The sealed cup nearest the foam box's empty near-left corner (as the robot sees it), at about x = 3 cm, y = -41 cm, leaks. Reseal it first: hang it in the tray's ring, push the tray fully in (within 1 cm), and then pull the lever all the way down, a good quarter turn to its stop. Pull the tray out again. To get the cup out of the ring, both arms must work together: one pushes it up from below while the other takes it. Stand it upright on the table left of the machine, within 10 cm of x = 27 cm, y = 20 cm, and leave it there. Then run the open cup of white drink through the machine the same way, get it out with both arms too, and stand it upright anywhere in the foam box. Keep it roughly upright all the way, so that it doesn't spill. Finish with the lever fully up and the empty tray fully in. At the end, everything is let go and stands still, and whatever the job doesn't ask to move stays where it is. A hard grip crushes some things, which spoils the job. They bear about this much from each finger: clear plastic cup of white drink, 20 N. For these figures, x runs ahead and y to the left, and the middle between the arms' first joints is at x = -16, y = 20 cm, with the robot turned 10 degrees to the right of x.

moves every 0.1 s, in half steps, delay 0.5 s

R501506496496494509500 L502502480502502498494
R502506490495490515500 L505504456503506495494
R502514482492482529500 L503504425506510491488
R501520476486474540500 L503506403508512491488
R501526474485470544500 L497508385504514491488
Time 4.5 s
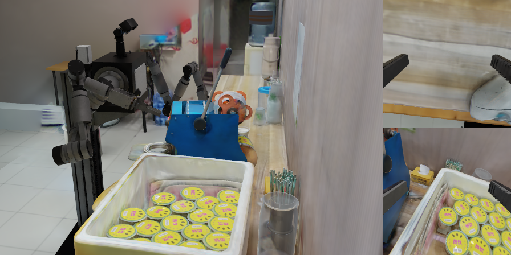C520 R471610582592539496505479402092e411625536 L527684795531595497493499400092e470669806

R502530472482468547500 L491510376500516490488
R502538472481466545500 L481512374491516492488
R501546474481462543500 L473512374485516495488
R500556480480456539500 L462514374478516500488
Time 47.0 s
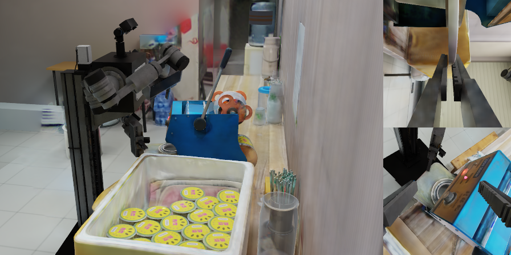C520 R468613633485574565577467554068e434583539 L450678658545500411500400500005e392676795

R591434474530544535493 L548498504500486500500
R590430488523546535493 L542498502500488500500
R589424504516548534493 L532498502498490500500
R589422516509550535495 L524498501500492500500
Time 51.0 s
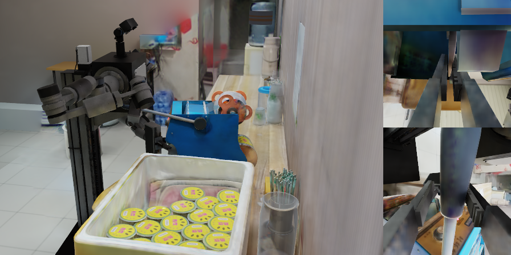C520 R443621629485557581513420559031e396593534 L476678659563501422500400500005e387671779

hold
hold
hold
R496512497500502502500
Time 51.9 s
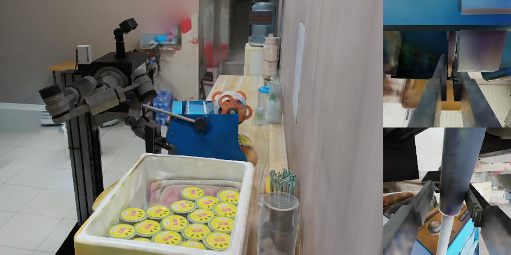C520 R444617629486558580513421559031e399593533 L476678659563501422500400500005e387671779

R498514500498496498500
R498512498
R498508498
R500504498
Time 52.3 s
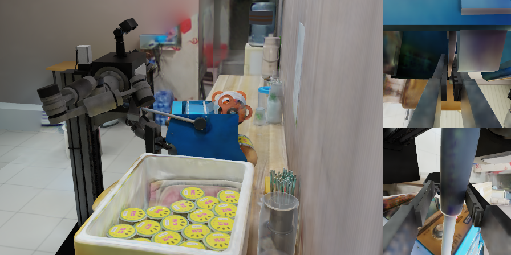C520 R443621629485557581513420559031e396593533 L476678659563501422500400500005e387671779

R500506498498500498507
R498506498
R500504498
R500506498
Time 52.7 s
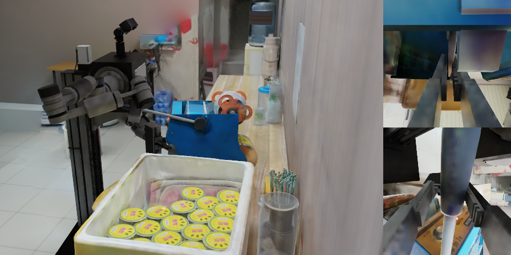C520 R443622629484557581511420559032e396593534 L476678659563501422500400500005e387671779

R498506498
R499504496
R500504498
R500506498
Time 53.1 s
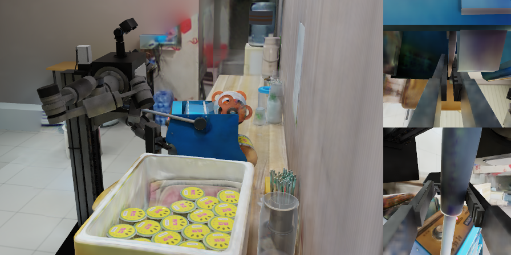C520 R443622629485557581511420559032e396593534 L476678659563501422500400500005e387671779

R498506498
R498504498
R501504496
R511464498500510510500
R518422500500524520500
R531404500502528523500
R539400500505530526500
R553398503506534532500
R567396503507538536500
R585398505508544540500
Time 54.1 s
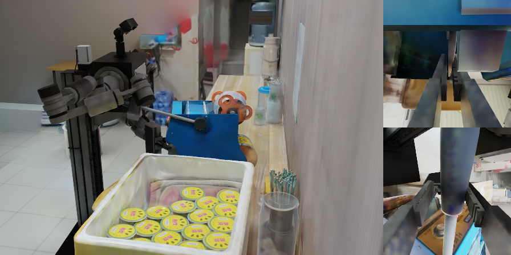C520 R444617629486557581521421558032e398593533 L476678659563501422500400500005e387671779

R597402505511546547500
R611416504516550554500
R621426506517552557500
R627442507519552557500
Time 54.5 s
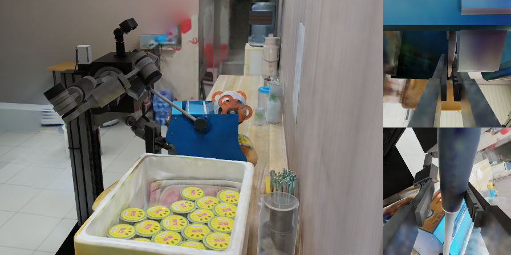C520 R455595629496552586553429546031e408591533 L476678659563501422500400500005e387671779

R631456506523550558500e547468522
R629476506526546554500
R627488505525544548500
R619502506525540540500 L484500499500506500500
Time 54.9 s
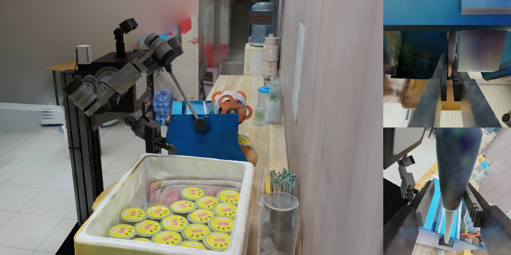C520 R478575629510545589588455512030e423585536 L476678659563501422500400500005e387671779

R609512506524536533500 L468500498498510500500
R593520505521528527500 L455500499500512498500e505510534
R581524504518524520500 L443500499500514500500
R532506484510514510540 L435502499500516500500
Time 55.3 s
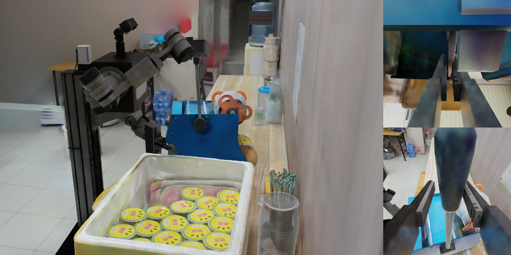C520 R507567630527536589596498472030e434580540 L476678659563501422500400500005e388671780

R487490465502502502540 L429500498500516500500
R453502448500486490540 L425500499500514500500
R431520439498474481539 L423502499500514500500
R421550449497462473526 L425500497500512500500
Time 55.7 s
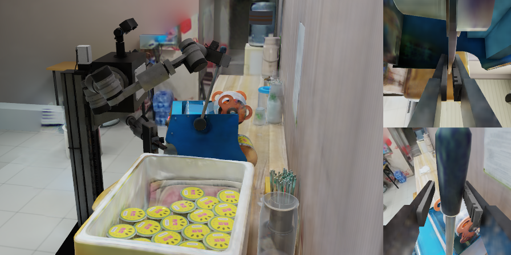C520 R530570631542529586583526450030e439581542 L469678659557500418500400500005e390674785

R411570466497452465512e489560485 L427500497500508500500
R409578475493450466500e500554492 L433500499500506500500
R406580479491450465500 L439500500
R407574497482452466500 L449500500
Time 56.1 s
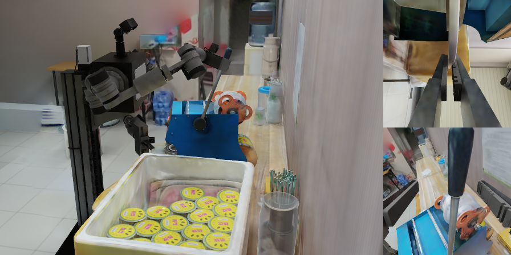C520 R525571623538527588586525455073e436584540 L454678659548500412500400500005e389674793

R407570514474454466500 L457500499500502502500e460468494
R408564532466458467500 L461502510500508502518e495496524
R411558545462464468500 L461504523500512500518
R415554556456468467500 L470544518495510495494
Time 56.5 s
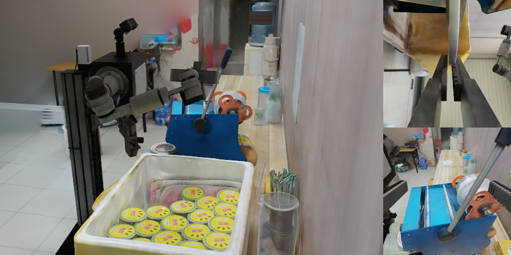C520 R505586616511525596599498489092e433593537 L439678658542500409500400500005e381669795

R419550565454470466500 L486584509487506495489
R426552565454468466500 L524592495482502496494e519506418
R433558560454466466500 L567592483481498494500e574544409
R444562556458462467500 L601568476483494494500
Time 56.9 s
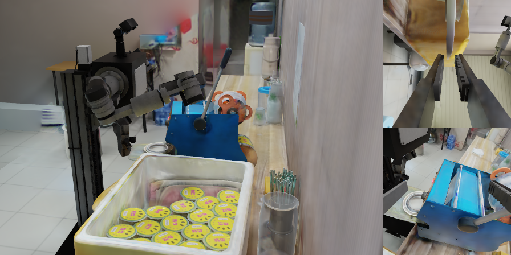C520 R485601620488545589594475525092e433594537 L429677660538500408500400501017e373664795

R450568553460460467500 L620546471485494495500
R462576547461458470500 L616528472491498496500
R473580543463454470500 L611510474495498497500
R484586540465452472500 L577492481
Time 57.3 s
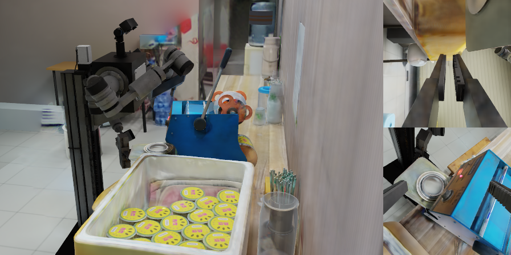C520 R467613633484576564576468557092e439587540 L429695660534489406496401510007e375664786

R489590534464450474500 L546476487
R496582530470454478500 L518464493
R499576526473456480500 L502454498
R498556518480468486500 L494458499
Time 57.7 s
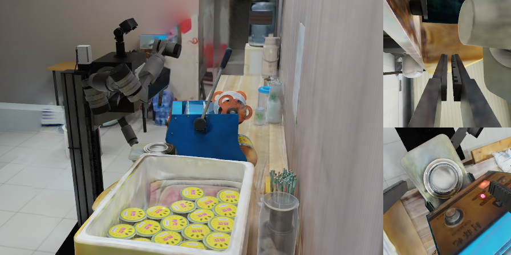C520 R458629644490594533547475585092e455578554 L453705655536480409492402518005e396673772

R497536514487480491500 L494464499
R500516508495490495500 L496482501
R500504502 L496498501e491494494
Le493494493
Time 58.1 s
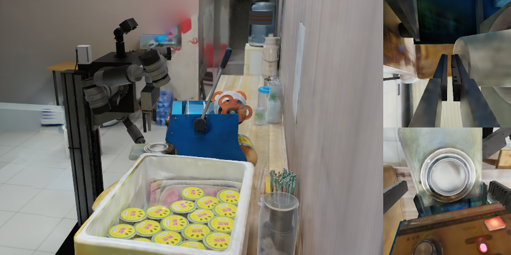C520 R456647650501600508511492599092e473573577 L463699653537480409491402518004e401674771

hold
hold
hold
hold
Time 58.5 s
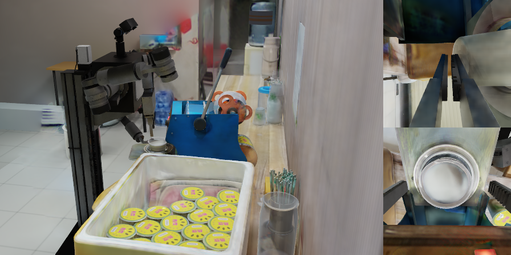C520 R456654653507600501497500600092e478573589 L463693653537480409492402518004e398674773

hold
R498512498498500502500
R499524494
R500538492500502502500
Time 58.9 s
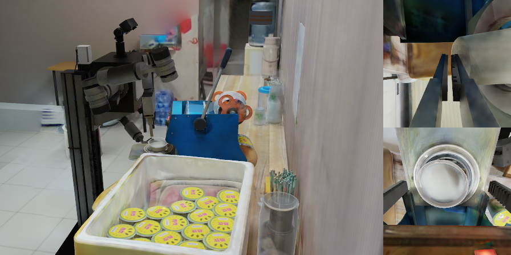C520 R456654653507600501497500600092e478573589 L462693653537480409492402518004e397673773

R498548491499502504500
R499546494
R500540498
R512524500
R524508501
R527502499
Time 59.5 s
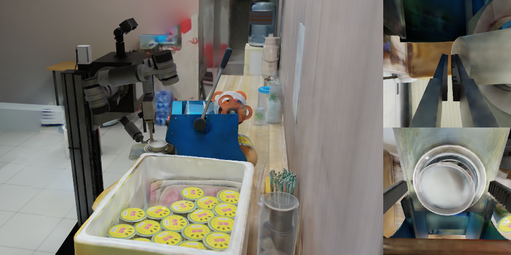C520 R456660651505600499497501600092e480577589 L462693653537480409492402518004e397673773

R522500500
R512500500500502500495
R504500499500500500495
R502500498500500500493
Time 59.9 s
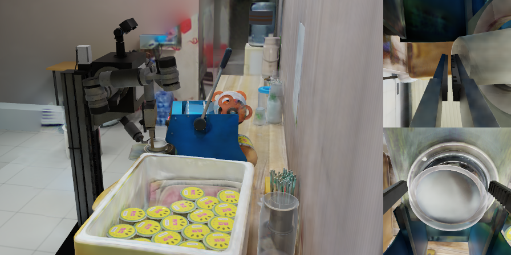C520 R457667651504600499497501600092e481582588 L462693653537480409492402518004e397673773

R500500500500500500493
R495482505501500494495
R490462508500500490495
R482436507501500486506 L483500503502500500496
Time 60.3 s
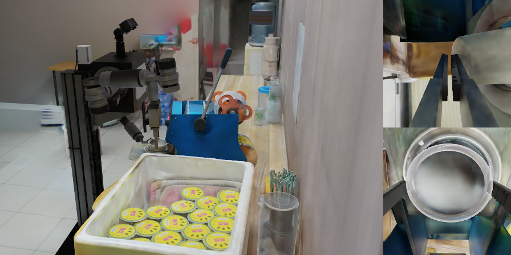C520 R461667651504600499498501600089e480583587 L462693653537480409492402518004e397673773

R476418505501500484500 L468500506
R482400490500502490500e458412496 L442498513504502503500
R485388474498506498500e446422465 L423498517505504503500
R491406433499518504500 L404500521507502504500
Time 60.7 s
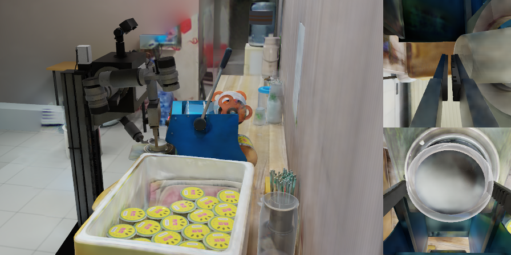C520 R461665652507600500498501600089e480580587 L462693653537480409492402519004e396673773

R496430399502526509500 L391498523509502504506
R501438386504532511500 L392488521511502506500
R501442386502534511500 L396476520513502507500
R512456382502542509500 L433450511515500507500e427438536
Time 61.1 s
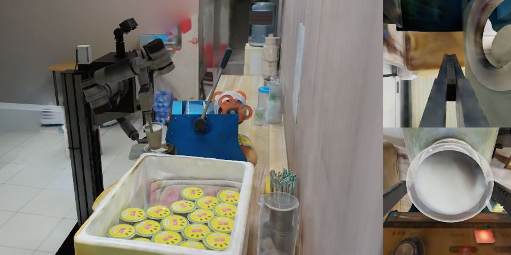C520 R456646651515599499500501600089e474566587 L454691654536481409493402518000e389671776

R522468380505548507500 L469430502517496507500e446450536
R531482376503556505500 L506448493511492504500
R537492377502560502500e411538435 L529474488506490501500
R543498380504560503500e420534451 L540492492504494501500
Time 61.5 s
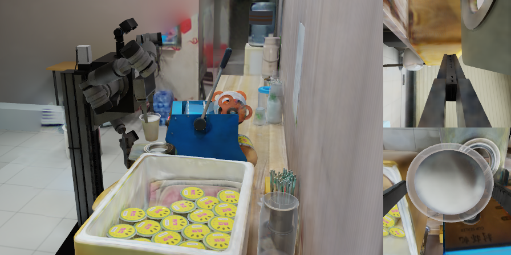C520 R456630630508600498519501598089e459564565 L432689659535489407496401511000e374662784

R543500378504562503500 L549498500500496500500e522524494
R541510380502560502500 L563500503500496498500e513510478
R540520382502558502500 L571500502500494500500
R530556402502548502500 L577500501501490496500
